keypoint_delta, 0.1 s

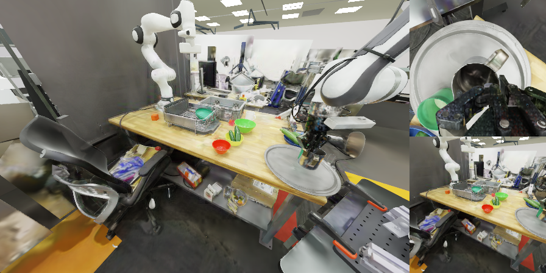R 451 333 395, 2 98 -18, -100 1 -8, 5. Camera 468, 1 54 84, 100 -2 0

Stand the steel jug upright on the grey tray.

R523534482493501502503501502
